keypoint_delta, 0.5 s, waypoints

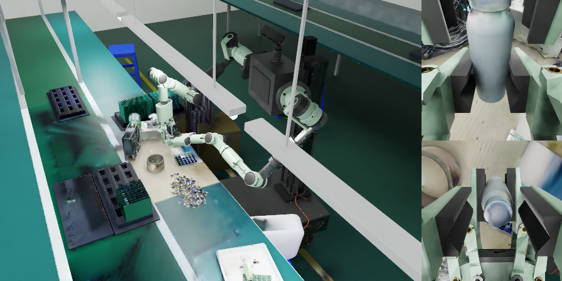R -241 1118 1696, 1 100 0, 62 -1 79, 37. L -243 1161 1699, -72 42 56, 61 0 79, 21. Camera 1282, 0 56 83, 100 0 0

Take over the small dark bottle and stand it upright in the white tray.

R495487502497501496505501506 L505497497494501493506501507
